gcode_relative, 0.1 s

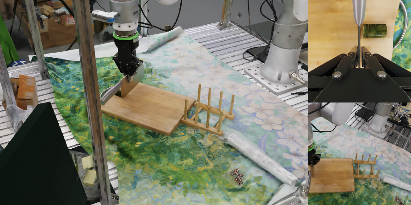R 655 -145 91, -2 -1 -100, 54 -84 -1, 5. Camera 1102 989 845, -36 -73 -58, -90 44 0

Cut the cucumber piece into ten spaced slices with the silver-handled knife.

G91 G1 X-0.9 Y-2.4 Z7.3 A-0.4 B0.9 C-0.2 S0.0
